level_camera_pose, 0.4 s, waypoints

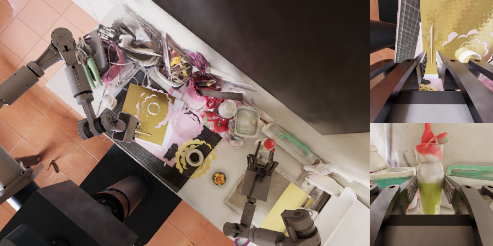R 305 1120 -9, 29 8 95, 96 0 -29, 45. L -190 1171 52, 11 99 -4, 27 1 96, 18. Camera 1247, 0 100 7, 100 0 0
R576780248529508595596500471045 L452793263511599496527501596018

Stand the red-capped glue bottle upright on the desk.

R558782220523507597597497477040 L452793263510599496527501596020
